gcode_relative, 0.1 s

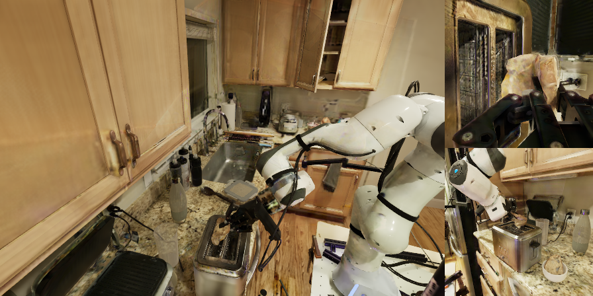R 464 160 259, 72 43 -55, 55 14 83, 17. Camera 225 684 848, 38 -82 -43, -91 -42 0

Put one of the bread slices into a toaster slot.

G91 G1 X0.5 Y0.2 Z-5.4 A-0.4 B1.1 C0.0 S17.9
